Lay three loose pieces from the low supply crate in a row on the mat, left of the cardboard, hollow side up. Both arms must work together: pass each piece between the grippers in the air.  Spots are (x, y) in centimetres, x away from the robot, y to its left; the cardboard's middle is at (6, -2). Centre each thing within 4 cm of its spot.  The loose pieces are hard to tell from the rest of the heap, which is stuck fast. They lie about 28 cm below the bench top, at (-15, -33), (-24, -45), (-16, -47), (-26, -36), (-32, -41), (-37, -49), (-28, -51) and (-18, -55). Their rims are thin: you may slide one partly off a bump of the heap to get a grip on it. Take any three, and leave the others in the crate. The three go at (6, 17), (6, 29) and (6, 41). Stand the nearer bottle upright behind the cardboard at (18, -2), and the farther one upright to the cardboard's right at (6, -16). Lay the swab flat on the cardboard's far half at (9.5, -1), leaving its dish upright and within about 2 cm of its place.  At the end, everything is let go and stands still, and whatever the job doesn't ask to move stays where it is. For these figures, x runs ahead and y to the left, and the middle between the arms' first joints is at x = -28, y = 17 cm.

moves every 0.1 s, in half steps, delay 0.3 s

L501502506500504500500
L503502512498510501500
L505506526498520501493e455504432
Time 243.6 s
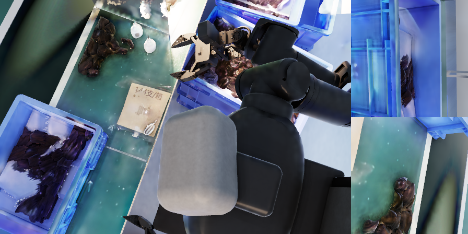C577 R494725346417556503504500600093e618686298 L453731216416530545547500588093e579672158

L508508538497528503493e438508414
L511508550495536504490
L510510552495538504493
L506508550495538504493
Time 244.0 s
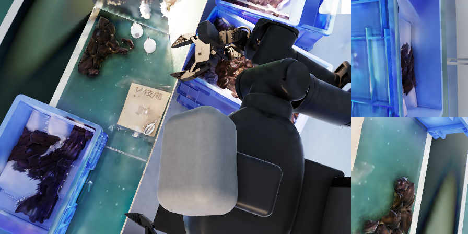C577 R494725346417556503504500600093e618686298 L453731220420530552555500583090e574673152

L506510550495538504495
L506508550495538504494
L506508550495538504495
L506508550496538506493
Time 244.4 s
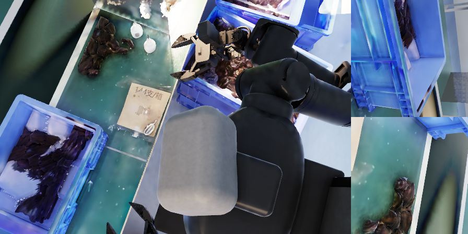C577 R494725346417556503504500600093e618686298 L456733231437530571576504565081e562677141

L507508551498538505495
L508510553497538503493
L507508551495538504495
L509508551495538504493
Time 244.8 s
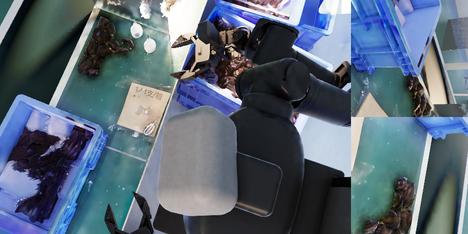C577 R494725346417556503504500600093e618686298 L458735241458530585591508542074e548684135

L507508551497538503495
L507508551497538503494
L507510551496538506500
L507508551496538506493
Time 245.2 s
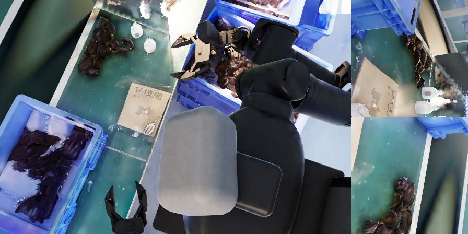C577 R494725346417556503504500600093e618686298 L461737252483532593598511515066e531691133

L507510551497538503495
L505508552497538503493
L504508553496536506495
L507512556498534505500
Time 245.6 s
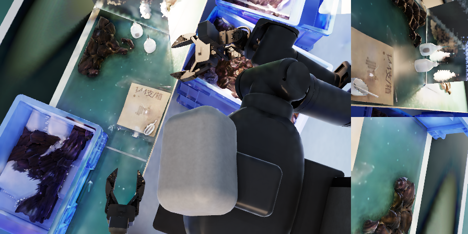C577 R494725346417556503504500600093e618686298 L463739262508534594598513486060e513699137

L512518558497534503500
L519530557499526503500
L522538556501518502500
L526540543499512498500
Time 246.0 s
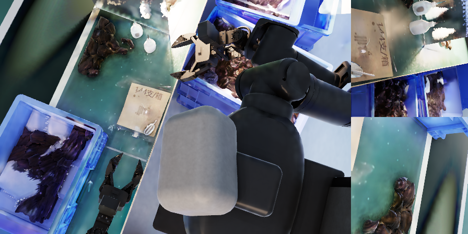C577 R494725346417556503504500600093e618686298 L466742273532538587591515460054e499706148

L522534534500508500500
L519532529
L519528524500504500500
L515522520
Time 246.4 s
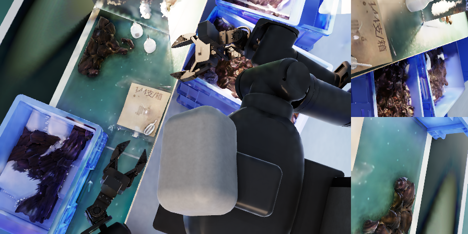C577 R494725346417556503504500600093e618686298 L470749282541538582585516450054e494712159

L509518516500504500500
L508514514
L506510513
L507510510
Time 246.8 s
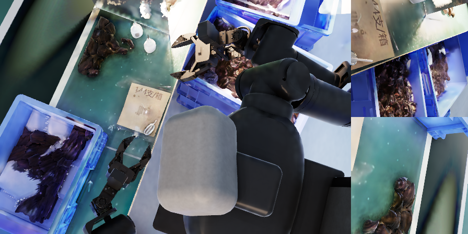C577 R494725346417556503504500600093e618686298 L473754287544539581584516448054e494714163

L507510510498502501500
L507512510
L506508508
L504506505
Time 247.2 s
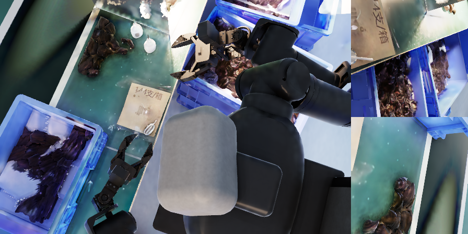C577 R494725346417556503504500600093e618686298 L474756289544539581583516447054e494715166

hold
hold
hold
hold
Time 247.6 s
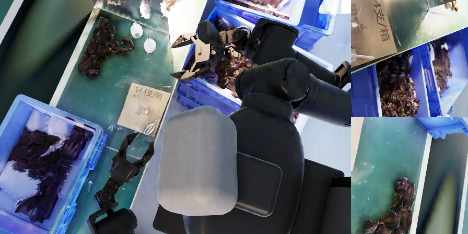C577 R494725346417556503504500600093e618686298 L475758290545539580583516446054e493715167

L504502509500502500486
L508504518500504500486
L520508535503508501476
L527512547503510503482
L531514550503510501488
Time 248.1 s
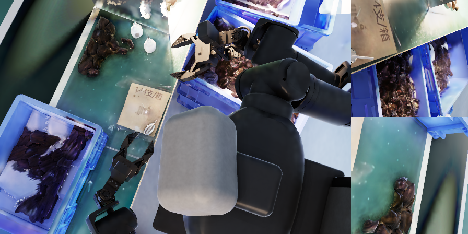C577 R494725346417556503504500600093e618686298 L475758291545540580582516445047e493716169

L528512549501508502495
L523512538
L517508530
L512510519
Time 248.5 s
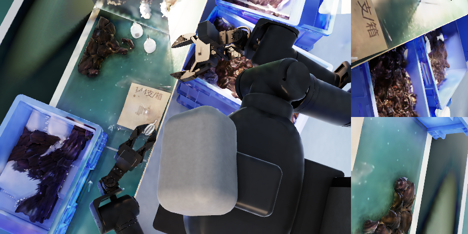C577 R494725346417556503504500600093e618686298 L480761300550539578578518441026e492718177

L511508515
L507508512
L506504508
L502502504
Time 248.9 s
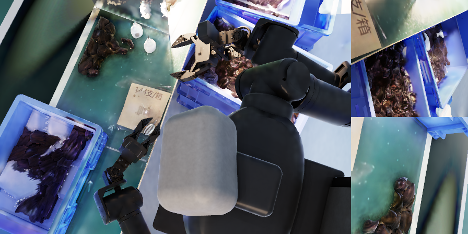C577 R494725346417556503504500600093e618686298 L484762306550539577578519440026e492719182

Le489496500
L500500500500502500475e488496499
L501502497500502500475
L499502498500500500484
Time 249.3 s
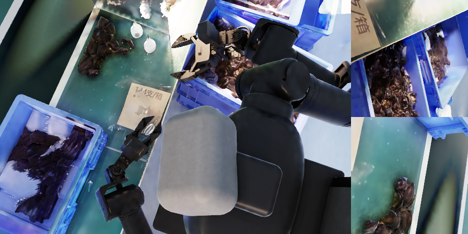C577 R494725346417556503504500600093e618686298 L485763307550539577578519440026e492719183

hold
hold
hold
hold
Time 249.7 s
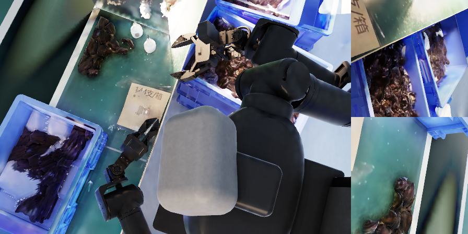C577 R494725346417556503504500600093e618686298 L485763307551539577577519439002e491719183

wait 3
L502498499
L503494501
L504482505497498499500
L508470508497494499500
L510456507496490500500
L507450506491486500500
L505454507496488500500
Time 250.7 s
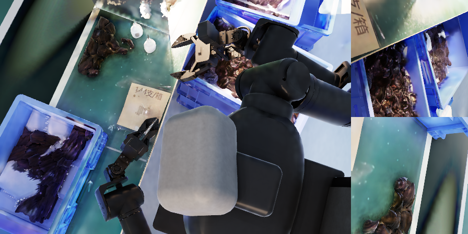C577 R494725346417556503504500600093e618686298 L485761307550540577578517441002e492719182

L507464506498492501500
L503486501
L503490503
hold
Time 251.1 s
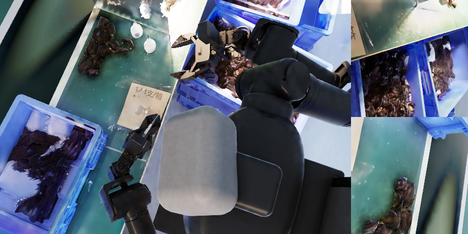C577 R494725346417556503504500600093e618686298 L486754309543544579583514447002e495719179

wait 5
R505504502497504499500 L495500504498496501500
R510506502496508500500 L491500508496492500500
R518510505493514499500e515472494 L483502516493486499500
R524516505490518498500e521464493 L474504525488480499500
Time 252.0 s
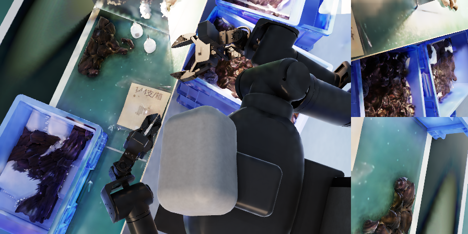C577 R495725346417556503504501600093e618686297 L486753309541545579584514448002e495719179

R536526508489520494500 L470504531484476498500
R537526510484526494500 L470500535484472498500
R538526512484528494495e508478473 L468498538484472498500
R533520512486528497495e513468479 L468500538483472496500e485498555
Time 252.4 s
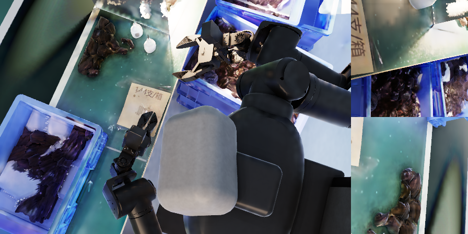C577 R498728347419557509515506599093e620682295 L481755312532552580590509458002e497720183

R543528509484528494494 L467500539484472498500e478494560
R542528510484528494500 L466502537482472499500
R538524512485528496500e510472487 L468504538482472499500
R541526513485528496500e517460499 L468504538484472498500
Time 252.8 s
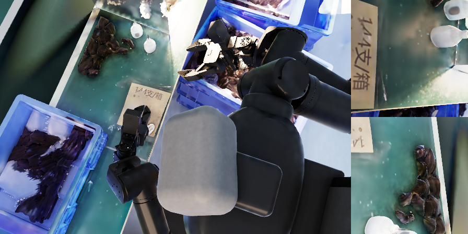C577 R505733349423562518535516592089e622678289 L473757318515562577598503479002e497721194

R545532509484526494500 L471514533486476497500e472480560
R543530508482526495500 L473522529488482497500e439470540
R541528508482528495500e509472500 L468532516490488502500
R541528513484530494500e511470504 L474540509495494502500
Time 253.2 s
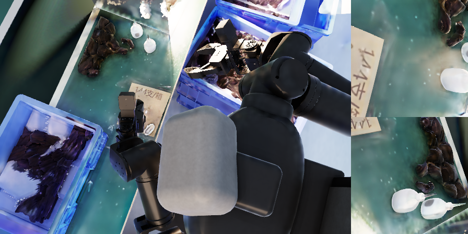C577 R513737352430566526554524581086e623673285 L466759325500571570600500500002e495719208

R540530507484528494495 L493542505
R540530507485526496495 L496534500
R539530509485528496495e508482508 L498520501e482494495
R537534510482528495500e510480518 L501514497e479494492
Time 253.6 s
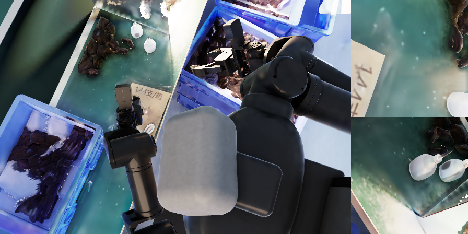C577 R521743354439572532570531564086e624669285 L461765328495575566600500508002e488716212

R531540506482526495500 L494506496
R527544512485528496500 L497504499
R518546512484528498500e502512530 L500502500500500500522
R515552513483528496500e504510544 L500502500500500500522
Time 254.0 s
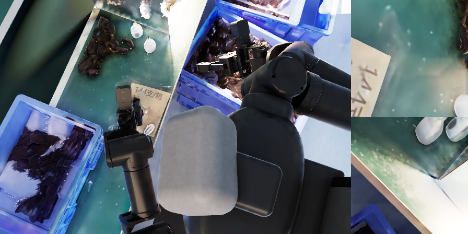C577 R529749356448578535582535545081e625667286 L461769328495575566600500508002e487715211

R516560506482526495500 L500502500500500500517e478492494
R509558511483526496500 L500502500500500500506e473490494
R508556514483528496500e493530538 L493490490
R507554516486528497500e495522548 L505480487
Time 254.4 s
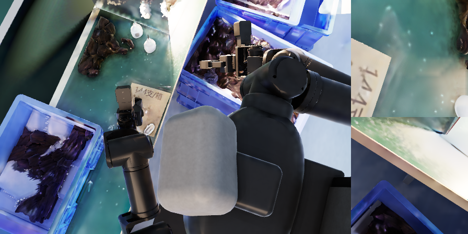C577 R534759359458583536591536522081e625671291 L461769329495575566600500508019e486715211

R510558509485524496500 L513458479
R508556509485524496500 L515442469
R502534510491516500500e495512533 L509454481e479492481
R501534508491516500500e496506541 L512458477507502497520e475494463
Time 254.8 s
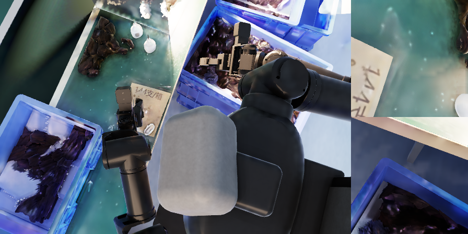C577 R536771363468588534594534499081e623677297 L461766326494576565600500508022e483714209

R511548506487520495500 L511452460511504495520
R507536506490516498500 L509462470509502496514
R503534512488518499500 L513470466517504488520
R510548513485524496500e481528532 L523464457527508482517
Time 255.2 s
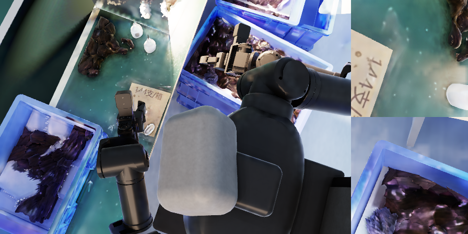C577 R538779365475592531593531482081e621682303 L464757321497573568600498507032e482714203

R507556516486528497500e477530536 L511470441530506483528
R507558512485526496500 L516468443531506480520e511488380
R510558513485526496500 L518472442530506478528e518482387
R508554518486528497500 L512472442531506480520
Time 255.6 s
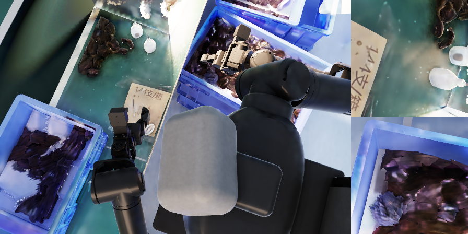C577 R541788367482595526590527465081e617688306 L467749314506562578599489502056e483715188

R509556516483528496500 L513472444532506477513
R506556515483528496500e464534527 L511472445532504477505
R507556516485528496500e463532529 L506472449531502476500
R508556518485528496500 L504470455531504476500
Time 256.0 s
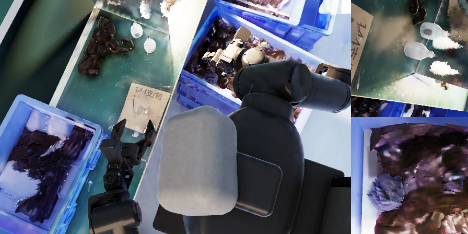C577 R544800370489598518581519445081e610696310 L471741303519539590597476490086e488713167

R507562516486526497500 L497466458531502476500
R504566518488524497500 L495464459531502476500
R502568514488522497500 L494466461529502476500
R497560512490518498500 L488470468525500478500
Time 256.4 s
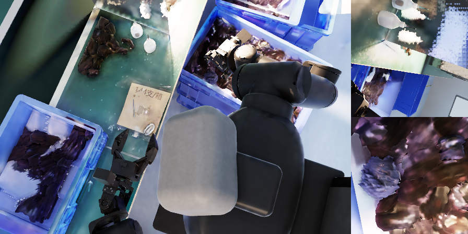C577 R546812373495600508568509428081e602703315 L475734293530514594591467476089e495711157

R499544512495512498500 L487474480521498482500
R497536508496508500500 L485476487518496486500
R496534506496506500500 L486476489516496486500
R496530506497506499500 L484480489511496486500
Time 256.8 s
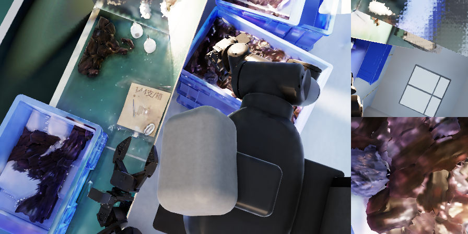C577 R547825375498600501557502418081e592709319 L477728285536491593585461464089e500711155

R496522506 L482482493510496489500
R497518503498504501500 L481482495509496490500
R499512503 L482484499507494490500
R497510503 L482486499506494493500e506504504
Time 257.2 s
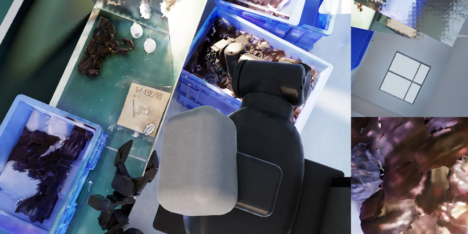C577 R547831376499600499554499416081e587712322 L478725281537480591582460458089e502712155

R497510503 L483486501506496493500
R497510503497502499500 L478486501505494491500
R497510503 L480486500505494491500
R495510504 L482486499506496493500
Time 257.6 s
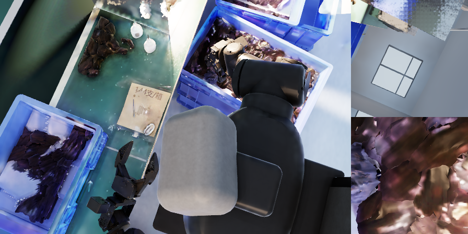C577 R547834377499600498552499415081e584712323 L478724280537476590580460456089e503713156

R498508501 L481488502504494494500
L478488505504494494500
L478488505502494495500
L478488505502494495500
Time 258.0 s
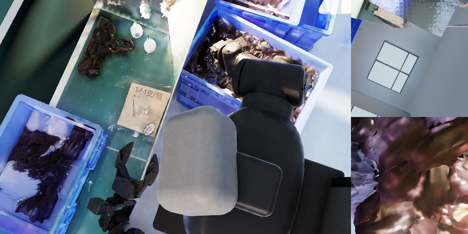C577 R547836377499600497552498414081e582713324 L478723279538474589579459454089e504713156

L480488504502494495500
L488494503
L494498501
L496498500
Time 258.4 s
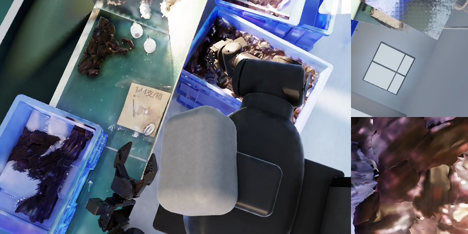C577 R547836377499600497552498414081e582713324 L477723280536472589579459455089e504713157

hold
hold
hold
hold
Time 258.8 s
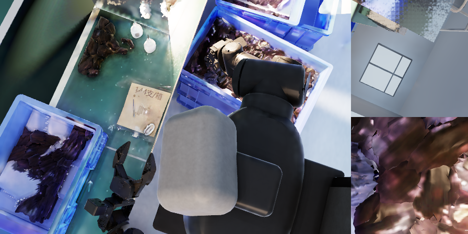C577 R547836377499600497552498414081e582713324 L476722280535471589579458456089e503713156

R500504500500502500500
R500508500
R499510498
R498508496
R499508498
R499510498
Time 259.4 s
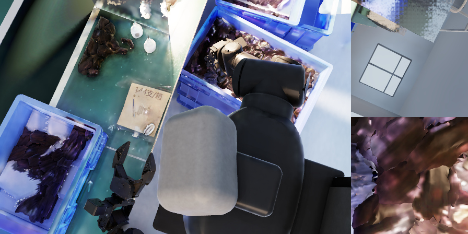C577 R547837377499600497551498414081e581713325 L476722280535471589579458456089e503713156

R499512498
R500508500
R500506500
R500508500
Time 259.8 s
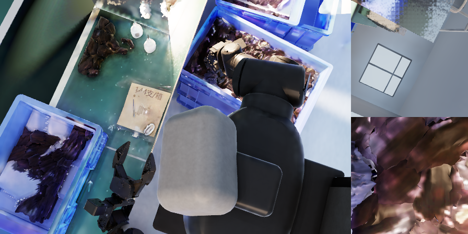C577 R547839377499600497551498414081e579714325 L476722280535471589579458456089e503713156

R499512498
R500508500
R502508499
R501510502
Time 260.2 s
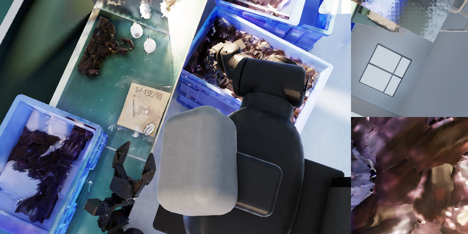C577 R547841377499600497551498414081e578714326 L476722280535471589579458456089e503713156

R502510499
R500506500
R500508500
R500510500
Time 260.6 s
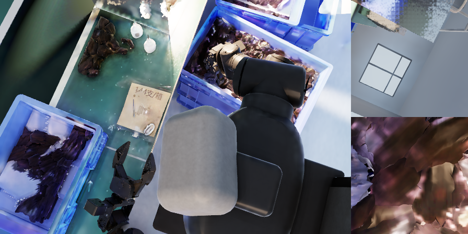C577 R547843377499600497551498414081e576714326 L476722280535471589579458456089e503713156

R501510502
R503506501
R501506502
R500508500
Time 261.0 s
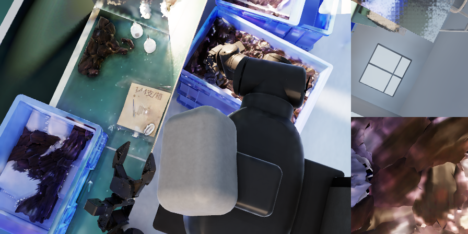C577 R547845377499600497551498414081e574715327 L476722280535471589579458456089e503713156

R500506500
R502504499
R503504501
R503504501
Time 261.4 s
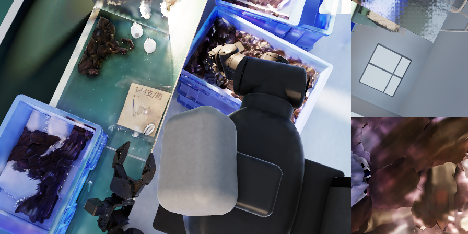C577 R547846377499600497551498414081e572715328 L476722280535471589579458456089e503713156

R501504502
hold
R500502500
R500504500
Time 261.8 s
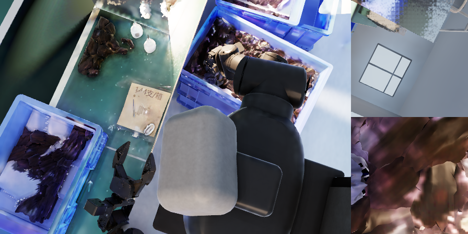C577 R547847377499600497551498414081e571715328 L476722280535471589579458456089e503713156

R502504499
R503504501
R501504502
R500500500
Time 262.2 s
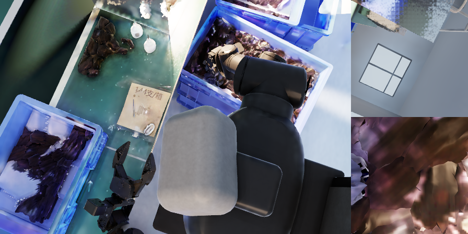C577 R547847377499600497551498414081e570715329 L476722280535471589579458456089e503713156

hold
R500498500
R505500496
R505500496
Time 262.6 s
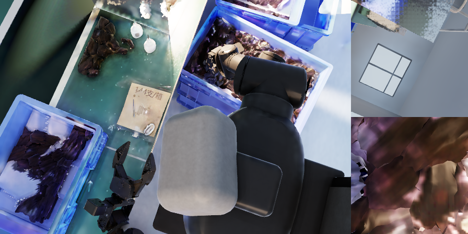C577 R547848377499600496551498414082e570715329 L476722280535471589579458456089e503713156

R503498497
R501496497
R501498497
R503500497
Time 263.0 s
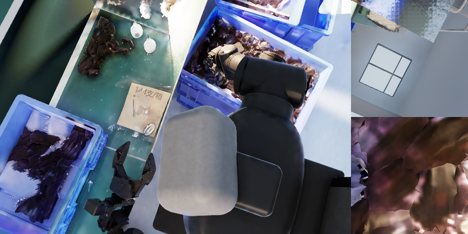C577 R547847377499600497551498414081e570715329 L476722280535471589579458456089e503713156

R503500497498500501495
R501500497498500501495
R502500499499500498490
R503498501500500500490
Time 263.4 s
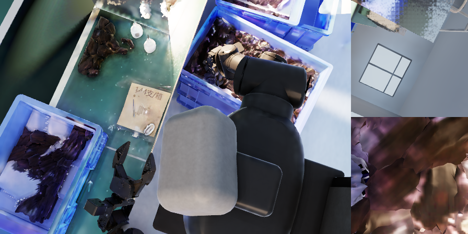C577 R547847377499600497551498414081e571715329 L476722280535471589579458456089e503713156

R502500499500500500490
R502500499500500500490
R502500499500500500495
R502500499500500500495
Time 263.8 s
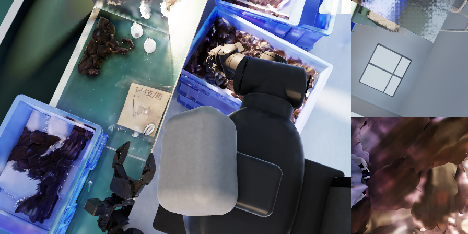C577 R547847377499600496551498414074e571715329 L476722280535471589579458456089e503713156

R500500500500500500495
R500500500500500500505
hold
hold
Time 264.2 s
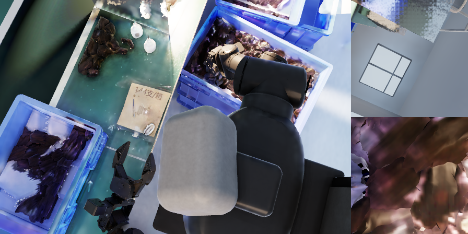C577 R547847377498600496551498414074e571715329 L476722280535471589579458456089e503713156

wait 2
R500498500500500500490
hold
R497490499
R497482497
R495458493500498504490
R494438492499496507490
R497416488499490513490
